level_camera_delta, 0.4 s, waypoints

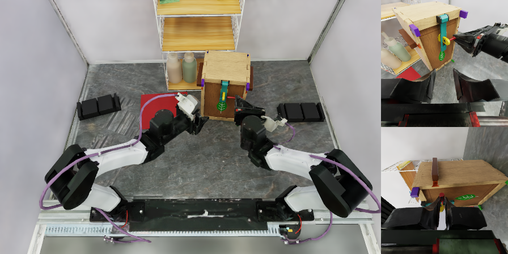R 161 756 549, 13 10 99, 0 100 -10, 11. L 21 762 493, 73 11 68, 68 0 -73, 45. Camera 955, -2 87 50, 100 3 0

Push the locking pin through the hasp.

R498495501501500501489 L500500500500500501501
